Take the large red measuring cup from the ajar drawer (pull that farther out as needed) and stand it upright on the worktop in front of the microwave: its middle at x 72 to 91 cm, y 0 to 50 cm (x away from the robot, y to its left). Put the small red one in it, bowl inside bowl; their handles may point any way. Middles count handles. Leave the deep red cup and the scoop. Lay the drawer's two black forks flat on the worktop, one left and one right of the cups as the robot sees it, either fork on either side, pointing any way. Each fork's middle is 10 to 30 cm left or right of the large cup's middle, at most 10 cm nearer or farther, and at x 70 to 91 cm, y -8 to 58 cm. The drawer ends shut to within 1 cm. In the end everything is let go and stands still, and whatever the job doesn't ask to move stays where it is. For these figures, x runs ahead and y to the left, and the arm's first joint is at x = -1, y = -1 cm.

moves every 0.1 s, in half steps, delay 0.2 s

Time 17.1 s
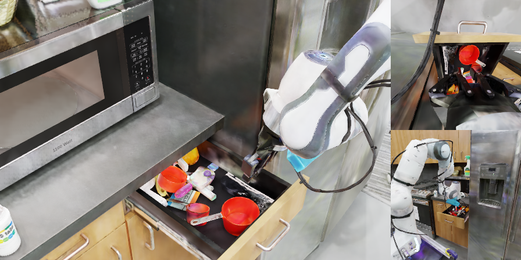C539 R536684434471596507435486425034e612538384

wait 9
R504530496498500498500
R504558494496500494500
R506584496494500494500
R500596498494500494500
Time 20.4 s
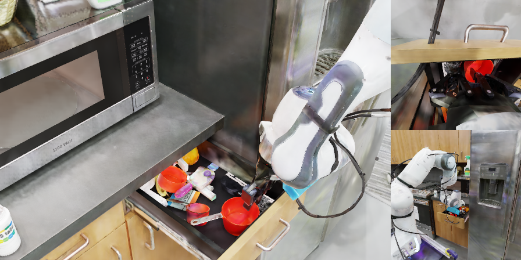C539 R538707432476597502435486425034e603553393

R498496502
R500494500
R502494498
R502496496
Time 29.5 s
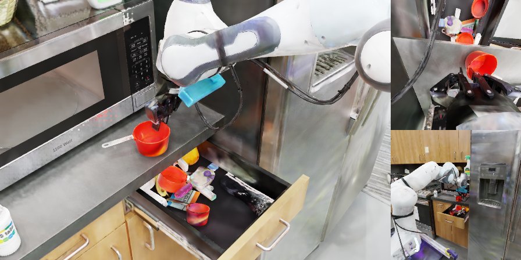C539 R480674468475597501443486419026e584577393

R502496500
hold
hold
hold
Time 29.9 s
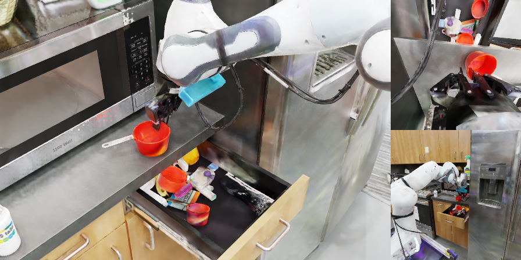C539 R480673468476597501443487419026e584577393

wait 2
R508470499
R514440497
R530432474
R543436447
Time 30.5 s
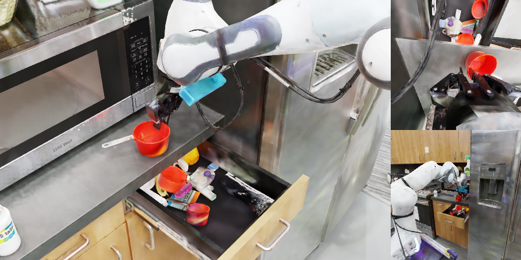C539 R480672468476597501443487419026e585575393

R546454433
R549478415
R552498405
R550510401
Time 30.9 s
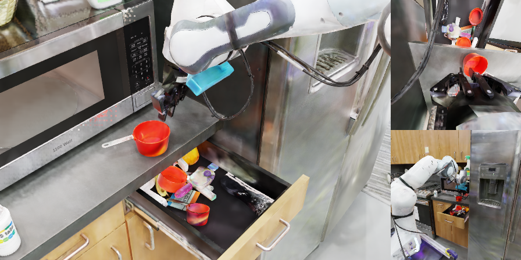C539 R485664465476597502444488418026e589564391

R548522401494504502500
R544528403494506502500
R540530408492506501500
R531540418486510499500
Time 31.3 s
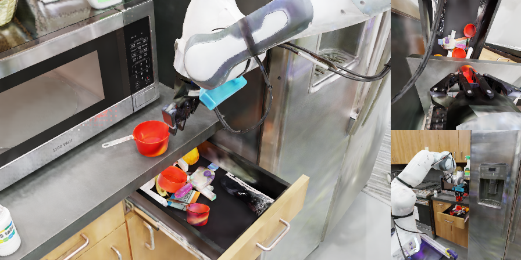C539 R492667453477597501445488418026e593554387

R525550423480512497500
R514554435476514494500
R506562444476514494500
R495564452474514494500
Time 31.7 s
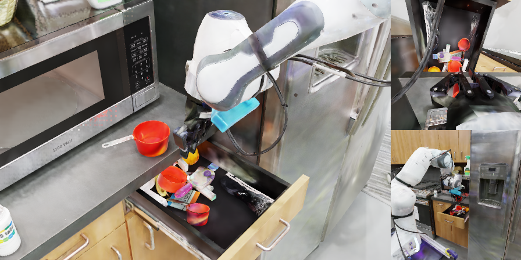C539 R499675441479598495442484420026e595550386

R489564457476514496500
R484558465478512497500
R480548473480510497500
R477536479482510499500
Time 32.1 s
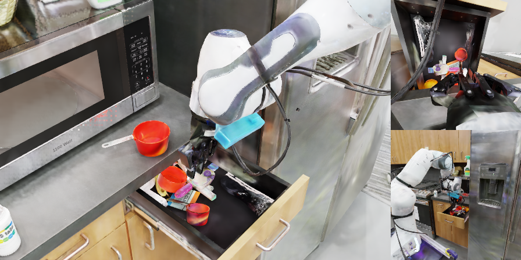C539 R503684434483598487438479424026e594552387

R473526486484508499500
R471520488486508499500
R471518490486508499500
R471518490488508499500
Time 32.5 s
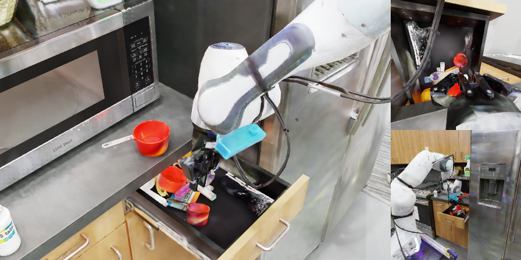C539 R505690430484597482436477427026e593556389

R471518490488508501500
R471518490488506501500
R470514492488506501500
R470508496490506501500
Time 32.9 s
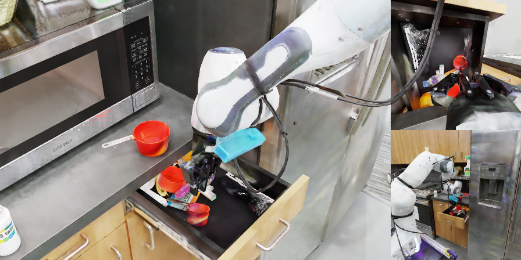C539 R505693429485597480435475429026e593557390

R470504498492506501500
R470500500492504501500
R470498500492504501500
R470498500492504501500
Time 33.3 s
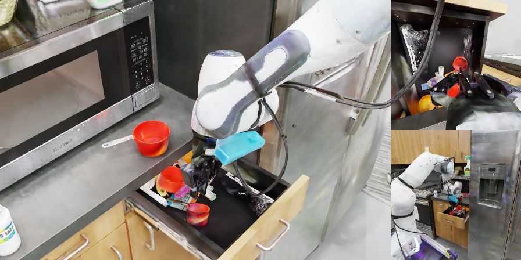C539 R505694428485597479434474429026e592559390

R472500502494504502500
R478500507
R486500507
R494498506
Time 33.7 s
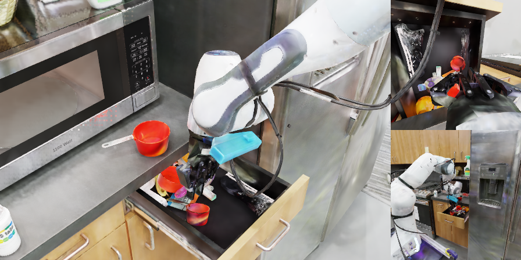C539 R502694427485596476433472431026e592560391

hold
R502496500
R504496498
R504498496
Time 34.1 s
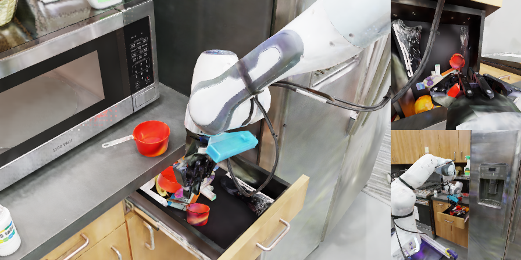C539 R501695428484596475433471432026e592562392

R504498496
R504498498
R504498498
R504498498
R504498498
R504498498
R504498498
R504498498
R504498498
R504496498
R502496500
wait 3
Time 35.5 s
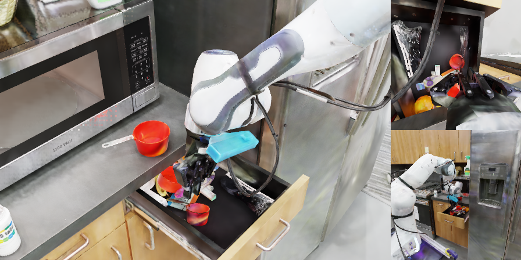C539 R501694428484596475433471431026e592562392

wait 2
R500522494
R501538488
R499546484
R495552488
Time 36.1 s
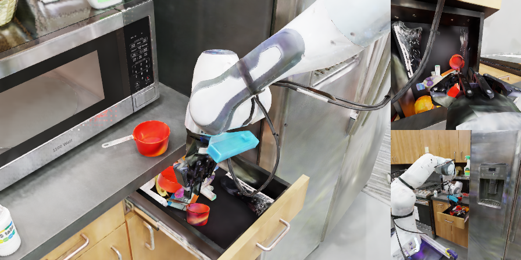C539 R502695427485596475433472431026e592562392

R489552491
R486548495
R484538501504502504500
R484534503504502504500
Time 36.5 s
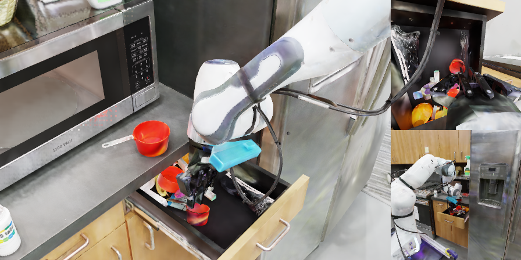C539 R503699424486595474433471432026e591563392

R484532503504500504500
R484532501
R484534501
R482534501506500504500
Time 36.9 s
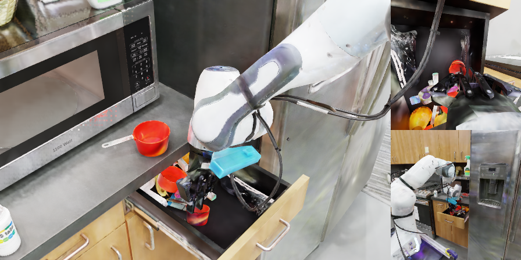C539 R503702423485595474433471432026e591565393

R482530503506500502500
R484524505
R486520507
R485516509
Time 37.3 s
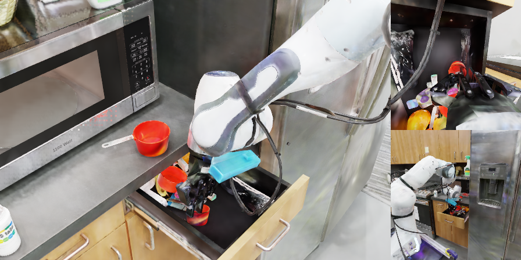C539 R503705422485595474433471432026e590566393

R485516509
R485516509
R486516507
R488512505
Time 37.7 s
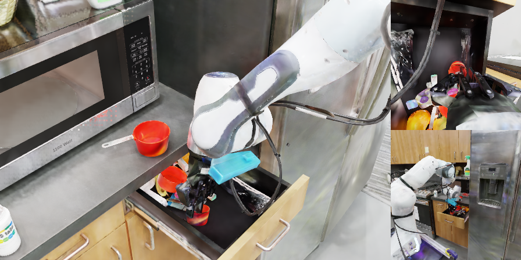C539 R503705422485596475433471432026e589566393

R492508505
R494504506
R498500506
hold
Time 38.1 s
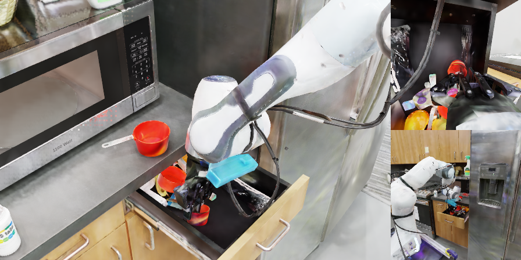C539 R501707423484596476433472431026e588568392

hold
R502498498
R504500496
R504500496
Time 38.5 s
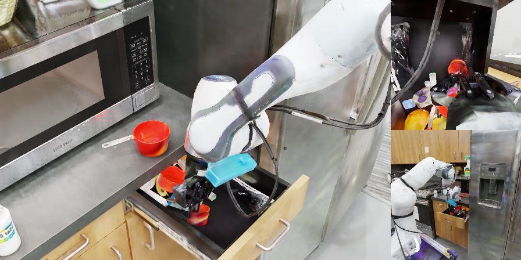C539 R501707424484596476433472431026e588568393

R504500496
R504500496
R504498496
R502498496
R502498496
R502498496
R502498496
R502498496
R502498496
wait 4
R500496500498502500491
R500496500498506500491
R500496500498506500486
R500496502498504500492
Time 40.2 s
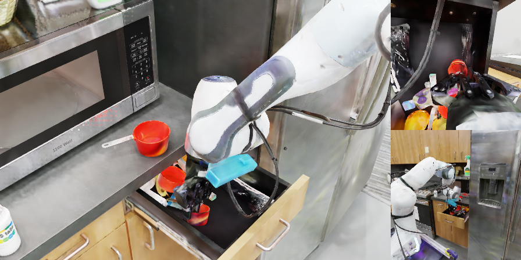C539 R501707423484596476433472432020e588568393

R500496502500502500486
R500496502500502500491
R500496502500502502493
R500496502500500502494
